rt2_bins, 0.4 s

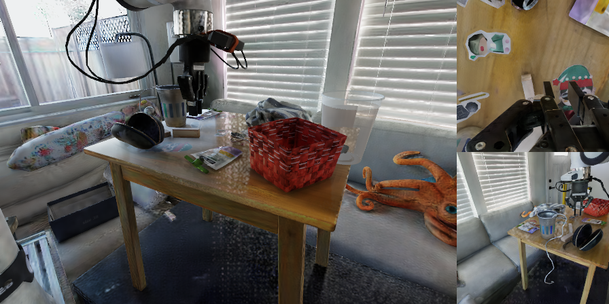R 451 72 87, -6 -1 -100, -86 -51 6, 24. Camera 102 -429 226, 62 68 -39, 73 -68 -2

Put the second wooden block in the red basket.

0 127 153 121 129 123 147 186
